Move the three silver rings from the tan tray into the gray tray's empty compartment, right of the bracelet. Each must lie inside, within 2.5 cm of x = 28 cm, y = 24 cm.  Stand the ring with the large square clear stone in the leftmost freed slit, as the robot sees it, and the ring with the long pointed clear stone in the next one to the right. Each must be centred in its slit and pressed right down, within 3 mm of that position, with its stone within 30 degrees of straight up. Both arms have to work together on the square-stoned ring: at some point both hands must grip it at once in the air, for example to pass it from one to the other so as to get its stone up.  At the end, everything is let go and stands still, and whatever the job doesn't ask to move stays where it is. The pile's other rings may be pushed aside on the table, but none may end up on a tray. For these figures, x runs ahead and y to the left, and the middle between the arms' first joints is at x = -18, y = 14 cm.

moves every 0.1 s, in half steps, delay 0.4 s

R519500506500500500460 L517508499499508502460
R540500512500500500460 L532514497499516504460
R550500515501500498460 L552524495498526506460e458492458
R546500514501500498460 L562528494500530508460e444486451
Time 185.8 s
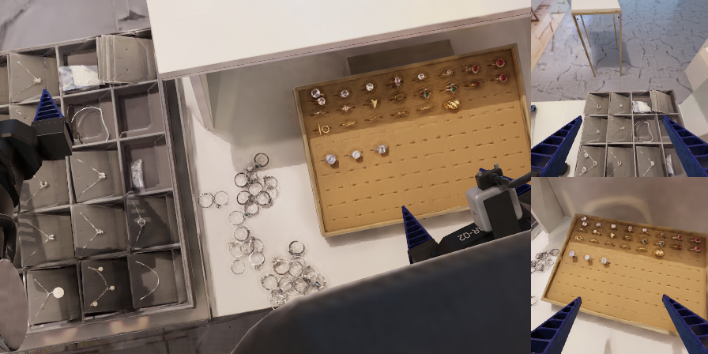C577 R553695291467559574590496543104e600630182 L430663308487556582599501515104e450661202

R529502509500500500460 L544526493498522506468
R514502502500500500469 L546526493496522505484
R504502499500500500485 L556528494498528508500
R502500499500500500495 L545522495499522504500e470488482
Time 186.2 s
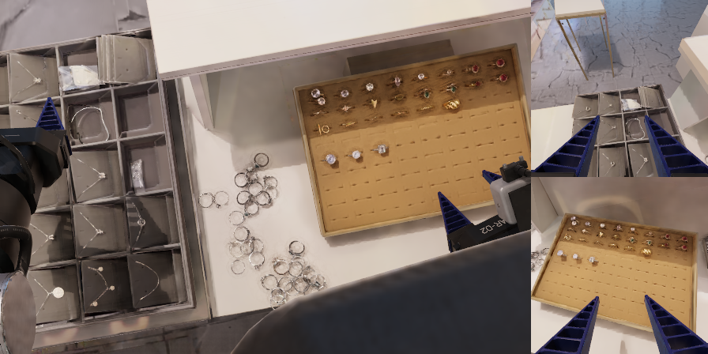C577 R559695293467559574590497543051e606627184 L437665307496555583600504502051e447660198

R500500500 L544524494498522506500e467488486
L558528495498528508500
L548524494497520503500
L544522494498522506500
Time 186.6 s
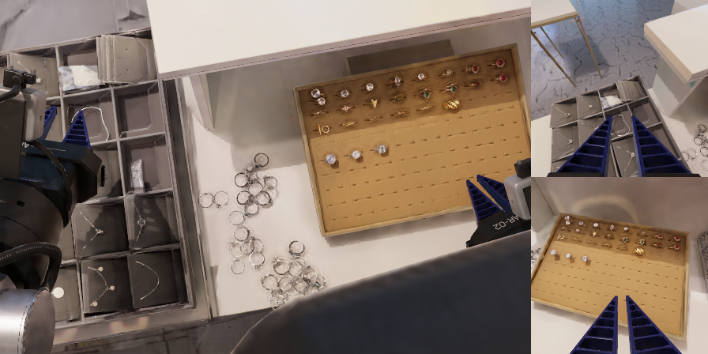C577 R562695293467558574590496543012e609626186 L448670307508556582598509484027e442658193

L558528495500530508500
L545522495499522504500
L545522495499520504500
L556526496500528508500
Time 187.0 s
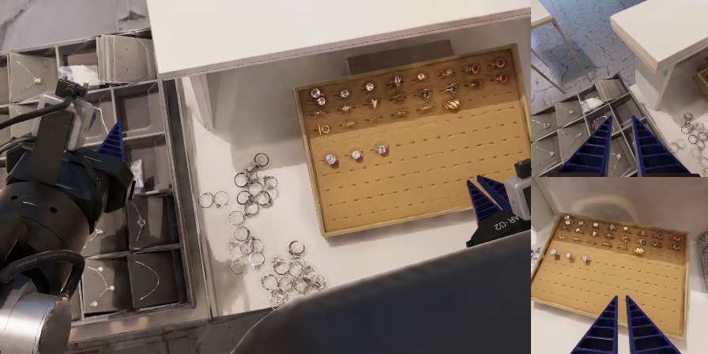C577 R562695293467558574590496543012e609626186 L457674306519557580594512469027e437657192

L545522495498522506500
L543520496498522506500
L560526495500530508500
L545520497498522506500
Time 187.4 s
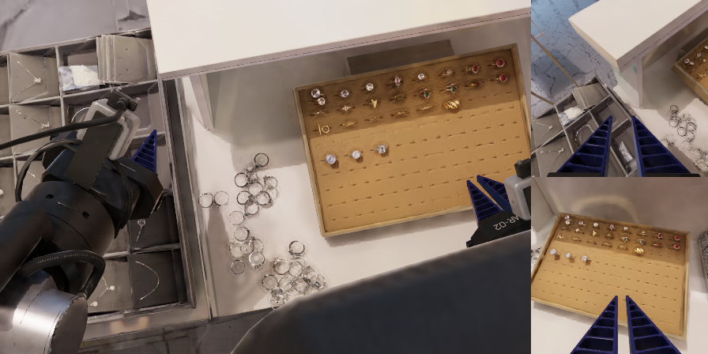C577 R562695293467558574590497543012e609626186 L468679305531558575586516452027e435656192

L545522495499520504500
L556528494500528506500
L545522495498522506500
L542520498498522506500
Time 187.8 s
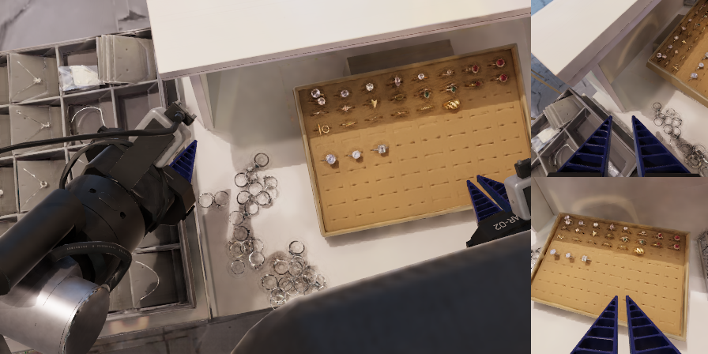C577 R562695293467558574590497543012e609626186 L478683304541561568576520438027e433655196

L556526494500530508500
L544522494498522506500
L543522496498520506500
L558526495500528508500
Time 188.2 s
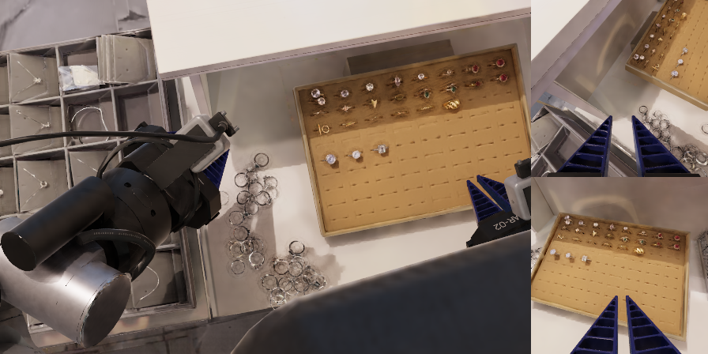C577 R562695293467558574590497543012e609626186 L488687303549562561564522426027e432655201

L548520494499522504500
L545520495499522504500
L556528496498528508500
L547520496498522506500
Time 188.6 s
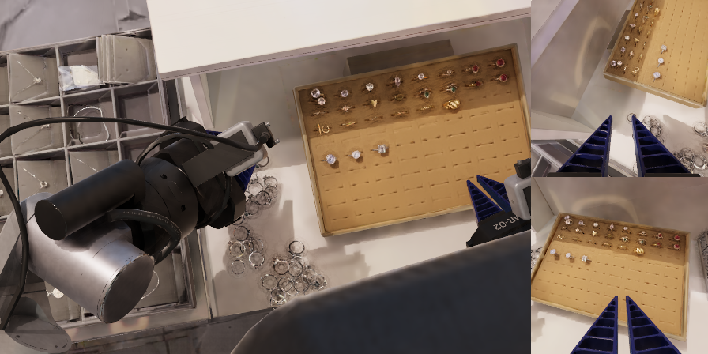C577 R562695293467558574590497543012e609626186 L498692302556565551548524416027e432654208

L536520498499516504500
L538524499499516504500
L540522500499516504500e502486540
L531520501499512504500e495482538
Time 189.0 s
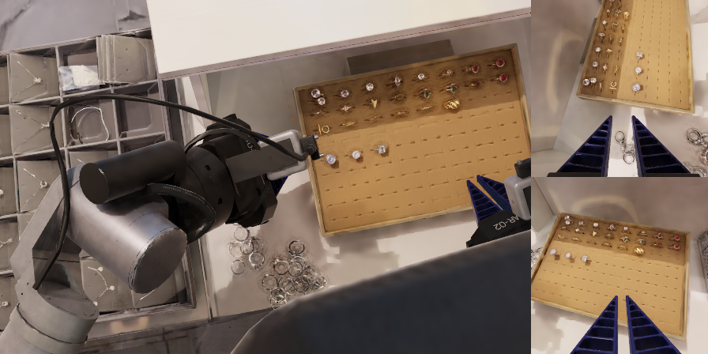C577 R562695293467558574590497543012e609626186 L508696301561568540532525409027e435654217

L516516501501508504500
L514514502
L513512504
L511512505e495490517
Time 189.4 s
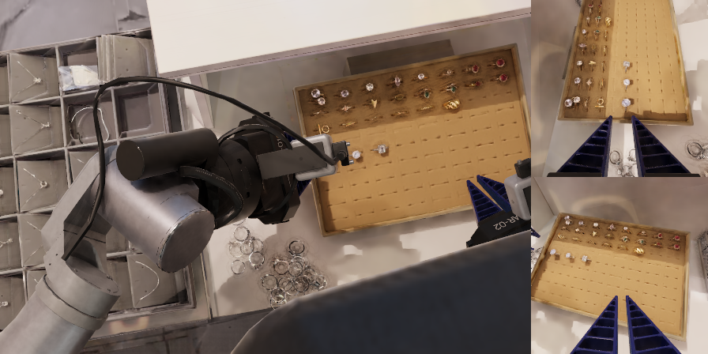C577 R562695293467558574590497543012e609626186 L517701301564570532520526405027e437652223

L509510505e490486520
L505510504
L506510502
L508510502
